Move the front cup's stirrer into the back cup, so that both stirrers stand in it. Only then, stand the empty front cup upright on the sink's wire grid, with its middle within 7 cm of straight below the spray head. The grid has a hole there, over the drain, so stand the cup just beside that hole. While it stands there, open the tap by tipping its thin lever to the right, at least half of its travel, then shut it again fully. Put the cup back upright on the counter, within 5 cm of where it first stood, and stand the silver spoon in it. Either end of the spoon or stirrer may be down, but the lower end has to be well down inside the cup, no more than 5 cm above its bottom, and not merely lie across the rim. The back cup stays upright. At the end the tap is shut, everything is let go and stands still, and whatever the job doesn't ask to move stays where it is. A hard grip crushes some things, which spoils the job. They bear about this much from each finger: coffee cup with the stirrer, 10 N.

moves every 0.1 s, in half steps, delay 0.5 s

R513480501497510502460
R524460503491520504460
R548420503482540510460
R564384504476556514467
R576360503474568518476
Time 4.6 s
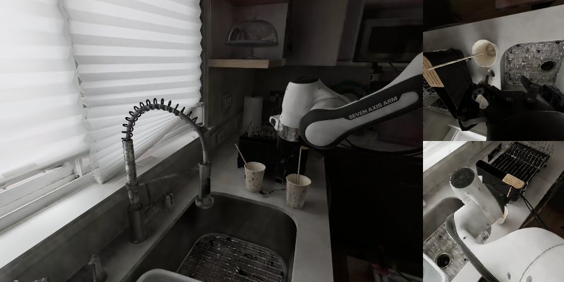C520 R563597428501596527454524415083e645499331

R579350501472572519486
R578352499470574521500
R573358500468574520500
R570374512468576520500
R566386525467576518500
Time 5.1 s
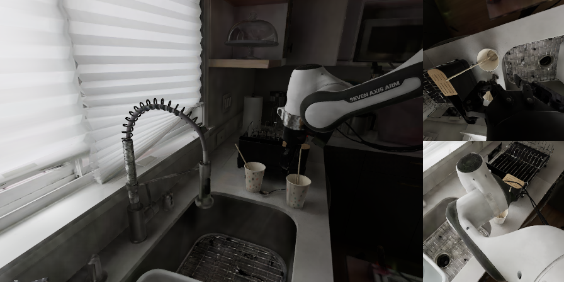C520 R570588429502598519438516424047e647499329

R554424550468570517500
R542458571470564516500
R522518597474550511500
R505564616477538509500
R487600621483524504500
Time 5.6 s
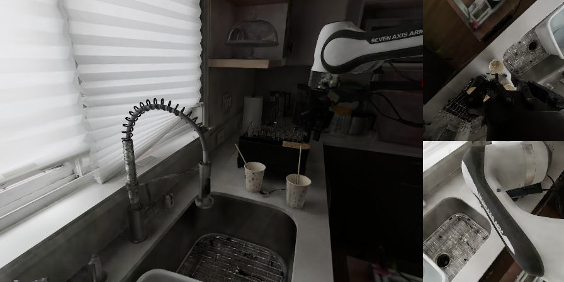C520 R588561430494600500407494464037e650500327

R474620628490516502500
R473606609495506503500
R477584589
R486544561
R492510537
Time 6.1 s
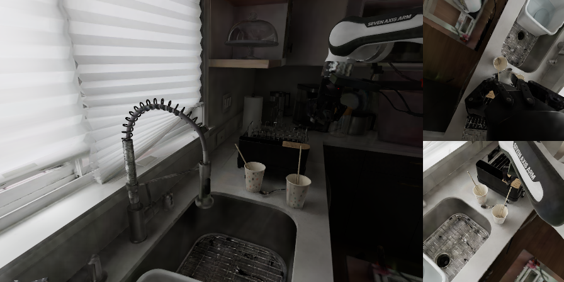C520 R595563445483598489402482496037e643499337

R494490523
R496482515
R496486512
R499490508
R499494506
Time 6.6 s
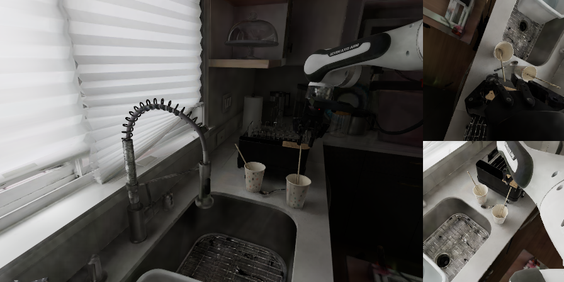C520 R592580458484598487401483499037e632500351

R500496503
hold
hold
hold
hold
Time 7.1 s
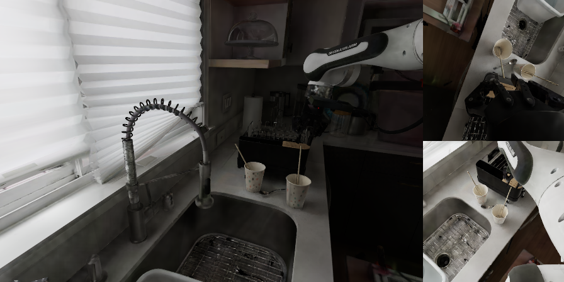C520 R591579460482598488402482499037e632500352

R497522495
R491542491
R489560488
R486570488501502502500
R488554489
R489534488
R491514491
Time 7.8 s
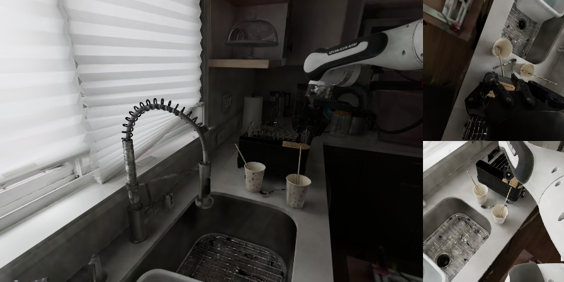C520 R591579460481597488402481498037e631500352

R490504492
R491502494
R491502494
R491502491
R495500489
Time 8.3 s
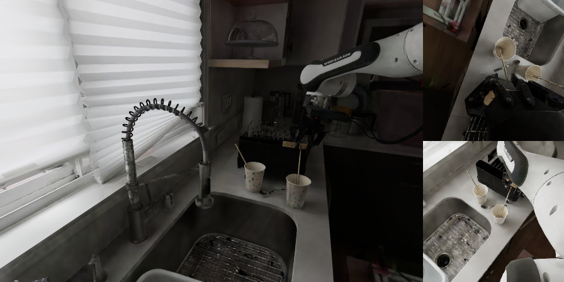C520 R591588459481597486402481500037e630500354

R499496491
R503496493
R502496496
hold
hold
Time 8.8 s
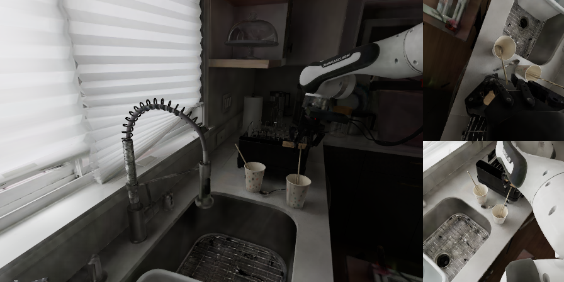C520 R589589459481597488402481499037e630500353

R502502503
R502502503
R502502503
R502502503
R502502503
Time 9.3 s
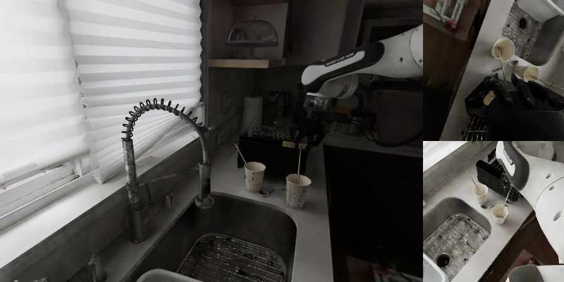C520 R589589458480597488402479499037e632500352

R502502503
R502502503
R502502503
R502502503
R502502503
R502502503
R502502503
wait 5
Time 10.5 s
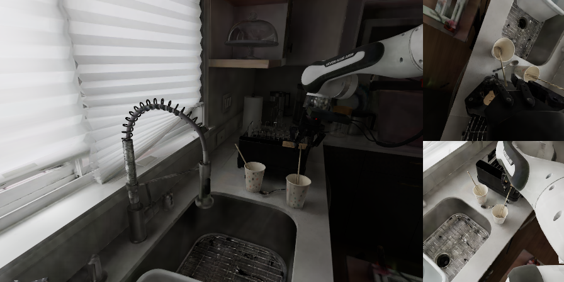C520 R589589458480597488402480499037e632500352

R500498503500500500462
R498498501500500500462
R498500501500500500466
R500500500500500500475
R500500500500500500485
R499500498500500500494
R499500498500500500495
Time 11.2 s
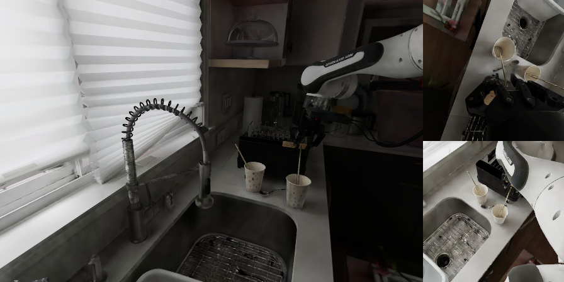C520 R590589458480597488402480499029e631500352

R499500498500500500495
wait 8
R503474505
R505450511
R510400522
R515360529
R518330529
R519318528
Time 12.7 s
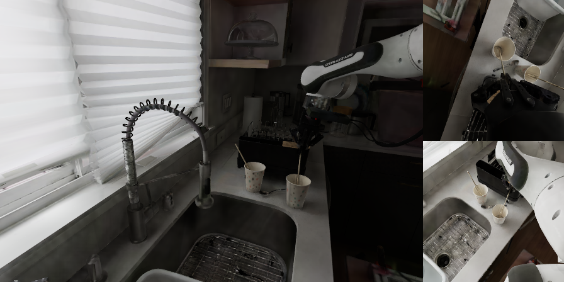C520 R589589459481597488402480499005e631500352

R490330531499492491495
R459346536501484484495
R413380539510472469495
R377406540517460459495
R363454513530454452495
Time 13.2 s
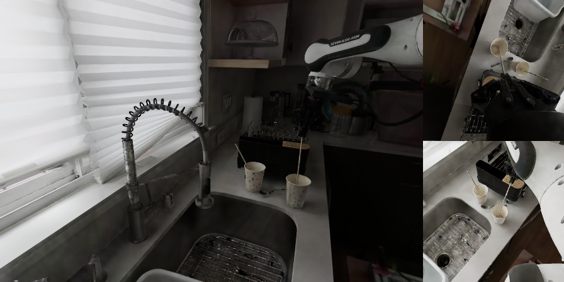C520 R590568462480597490402480499005e631500353

R364490487539450451495
R392532453545454459495
R435534453534466476495
R456562423535466480495
R459574417535466483495
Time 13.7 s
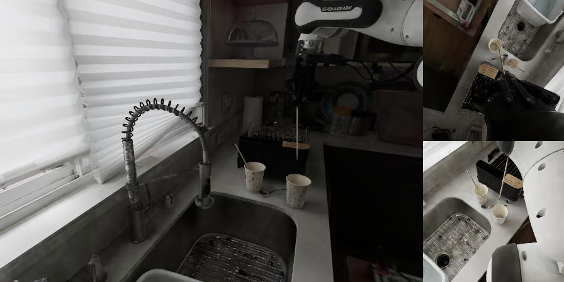C520 R576540466497600498402496481005e623502358

R440590408538464481495
R407574436525470483495
R385552475511478485495
R382514534498490490495
R414500555493496493495
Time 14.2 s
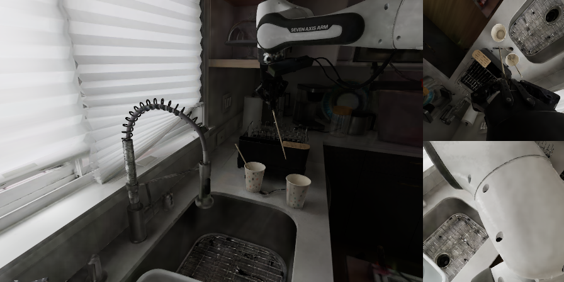C520 R557545461517596524410525464005e618502354

R417486577487502492495
R434488563483502493495
R429486566478502496495
R445492553481500497495
R445492553481500497495
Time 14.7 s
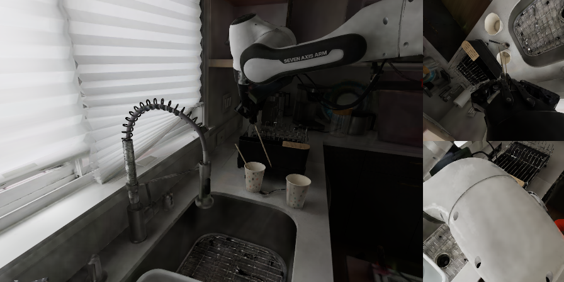C520 R538554453521589539419539455005e617502350

R452498546482498498495
R458518537483496500495
R464542532486496500495
R476540522488494501495
R488526514490494500495
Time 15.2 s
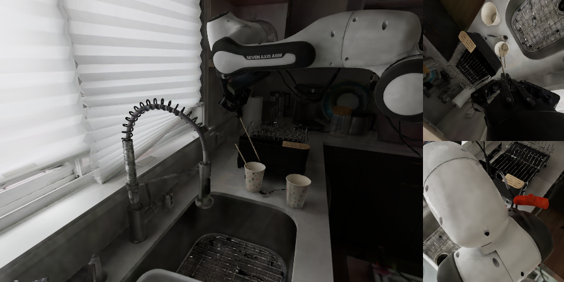C520 R526552464526591533418539457005e597513363

R496510505491494501495
R502500499490494502495
R503498498490494502495
R505500497490494502495
R504502502493494500495
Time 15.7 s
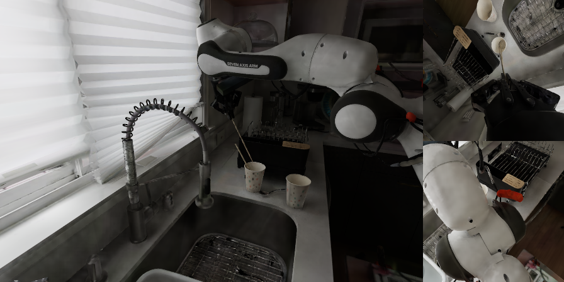C520 R520557469527592529418538457005e587525372

R502504503496496501495
R500504500
hold
hold
hold
